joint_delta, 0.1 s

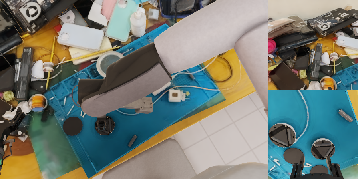R joints 100 4 -119 -88 -49 -54 25, 349 70 63, 5 9 -99, -89 45 0, 52. L joints 8 19 -19 -118 3 54 -41, 469 323 126, 79 -20 -58, -26 -97 -3, 70. Camera 158 52 810, 29 -15 -95, -45 -89 0

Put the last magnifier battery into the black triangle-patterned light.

R476534510563598522583501
